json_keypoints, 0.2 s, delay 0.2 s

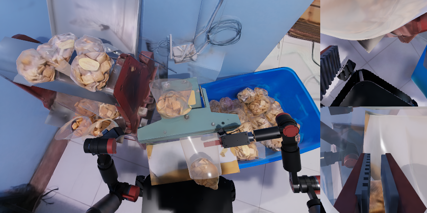R 350 -33 102, -13 89 -44, 24 -40 -88, 8. L 389 389 -41, 28 -3 -96, 59 -78 20, 70. Camera 211 132 895, 35 4 -94, 4 -100 -3
{"right": {"points": [365.3, -140.0, 154.6, 346.4, -27.8, 114.1, 353.2, -39.1, 89.4]}, "left": {"points": [354.7, 393.2, 74.4, 415.2, 354.0, -31.5, 362.1, 424.4, -49.7]}}

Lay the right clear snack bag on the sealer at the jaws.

{"right": {"points": [368.0, -139.1, 146.6, 349.9, -28.0, 103.7, 355.3, -37.1, 83.7]}, "left": {"points": [354.6, 393.2, 74.4, 415.2, 354.0, -31.5, 362.0, 424.3, -49.7]}}
